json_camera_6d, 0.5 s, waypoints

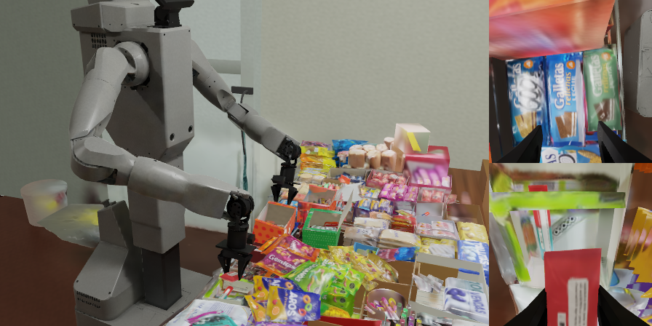R -32 328 1480, -10 98 19, 92 16 -36, 39. L 146 159 1955, -18 98 -5, -91 -15 39, 46. Base. Camera 933, 0 -94 -34
{"right": {"position": [-0.032, 0.328, 1.480], "rotation": [0.380, -0.143, 0.914, 0.920, 0.161, -0.357], "gripper": 0.039}, "left": {"position": [0.146, 0.159, 1.955], "rotation": [-0.379, -0.115, -0.918, -0.908, -0.146, 0.393], "gripper": 0.046}, "base": [0.000, 0.000, 0.000]}

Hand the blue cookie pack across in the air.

{"right": {"position": [-0.034, 0.367, 1.496], "rotation": [0.382, -0.135, 0.914, 0.919, 0.156, -0.361], "gripper": 0.033}, "left": {"position": [0.146, 0.189, 1.966], "rotation": [-0.367, -0.117, -0.923, -0.916, -0.129, 0.381], "gripper": 0.046}, "base": [0.000, 0.000, 0.001]}
